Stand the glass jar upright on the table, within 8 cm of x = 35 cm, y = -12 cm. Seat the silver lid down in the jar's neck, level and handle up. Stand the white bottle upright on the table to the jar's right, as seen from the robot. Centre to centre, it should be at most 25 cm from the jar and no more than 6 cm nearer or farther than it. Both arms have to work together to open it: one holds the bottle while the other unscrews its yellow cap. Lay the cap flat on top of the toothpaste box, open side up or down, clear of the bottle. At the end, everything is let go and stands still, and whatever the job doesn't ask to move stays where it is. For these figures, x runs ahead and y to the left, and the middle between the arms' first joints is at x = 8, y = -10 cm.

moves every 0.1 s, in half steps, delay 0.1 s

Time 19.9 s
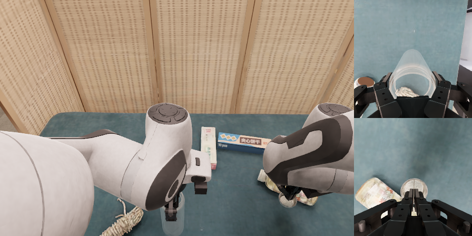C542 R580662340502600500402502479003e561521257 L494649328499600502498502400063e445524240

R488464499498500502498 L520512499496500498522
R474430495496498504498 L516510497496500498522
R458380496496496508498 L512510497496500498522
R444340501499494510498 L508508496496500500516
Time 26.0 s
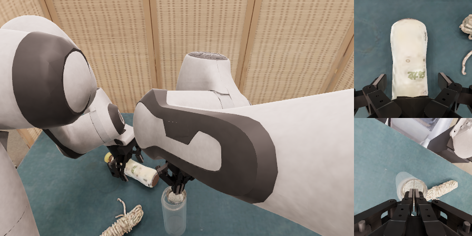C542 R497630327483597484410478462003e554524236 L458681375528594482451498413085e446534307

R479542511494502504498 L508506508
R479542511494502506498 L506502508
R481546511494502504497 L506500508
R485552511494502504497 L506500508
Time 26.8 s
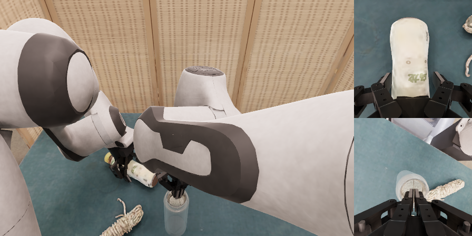C542 R496637328485598488409482463003e553524239 L459681376530594484452500412054e446534308

R484524507519500481497 L502502502500500500460
R488520507521500481497 L502500502500500500460
R494524506515500485497 L500478502500500500460
R502530500509500489497 L500456504500500500460
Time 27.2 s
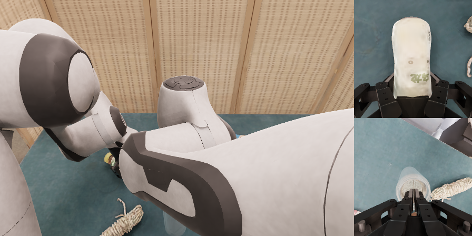C542 R494639329495600497408494462003e552524238 L459681376530594483452500413049e446534308

R504524504506500494497 L498428504500500500460
R506520502 L496402502
R504520500 L494394500
R504520498 L492396494
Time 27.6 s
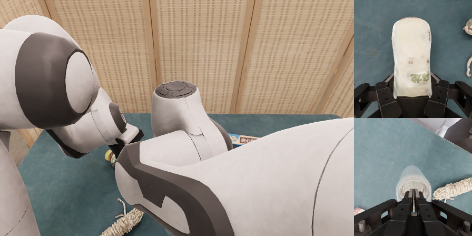C542 R494639329496600499408496462003e551525237 L460674378531594484451502413049e446532305

R502518500 L491420490
R500514502 L491444486
R500514502 L491464484496498504490
R500514502 L489474483494498504490
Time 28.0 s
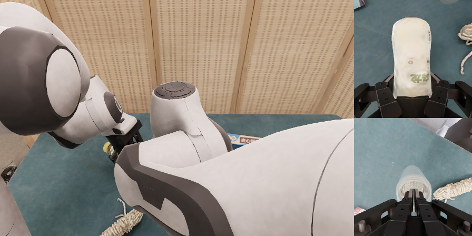C542 R494639329497600499408497462003e551525237 L460669378531594484451502413049e445530301

R500514502 L491476484
R500514502 L493480488
R500514502 L498484492
R500514502 L500492496
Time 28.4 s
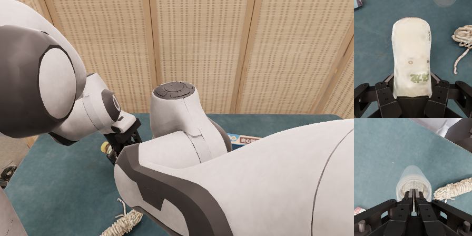C542 R494639329497600499408497462003e551525237 L459666377530594483452500413049e445529299

R500514502
R500514502
R500514502 L500506502
R500514502 L500504504
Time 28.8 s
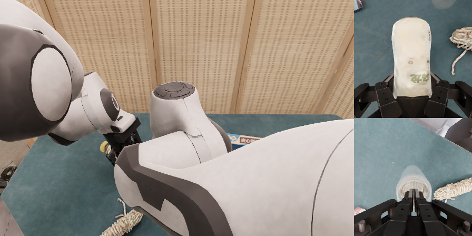C542 R494639329497600500408497462003e551525237 L459665376530594483452500413049e445528297

R500514502 L500504504
R500514502 L500504504
R500514502 L500504504
R500514502 L500504504
R500514500 L500504504
R500514500 L500504504
R498506502 L500504504
R498500502 L500504504
R498498502500500500514 L500504504
R498498502500500500509 L500504504
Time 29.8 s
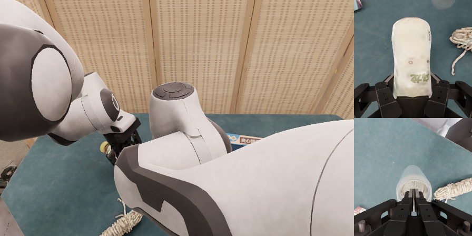C542 R494639329497600500408498462003e551525237 L459665376530594483452500413049e445528297

R498498502500500500509 L500504506
R496496504 L500502506
R492484506 L524486503503480514490
R490474507 L546470498505460526490
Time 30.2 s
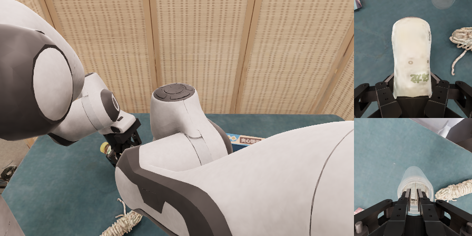C542 R495640329498600500408498462012e551525237 L459666376529594483454498411049e446528297

R488462507 L568456491508446534490
R490452507 L581442476510442536490
R500416504 L580436462508442536490
R508382500 L574436456508442534490
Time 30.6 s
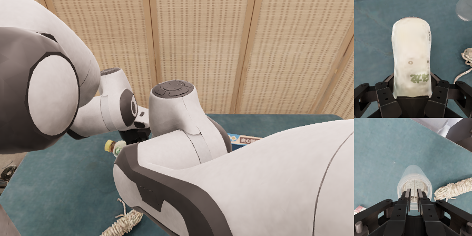C542 R495635330498600499407498463012e551526234 L472661377510599491486493401049e449526292

R556374495 L568442454504438536490
R597378487502496500500 L566448453500436536490
R635394481504492500540 L569456446492432538490
R653410474504492500540 L577460446486428541490
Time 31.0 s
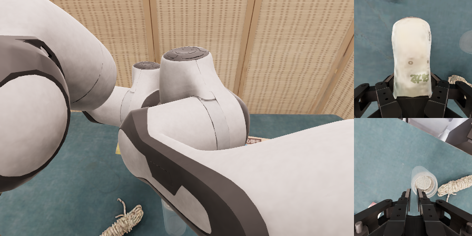C542 R507621331500600499407499464012e553529225 L482655372494599492517493402049e451525287

R657424470504492502540 L583464448480428541490
R655432468504492502540 L588472449474426541490
R625444472502492502531 L588486451470426540490
R597456475502492502519 L590498453466426538490
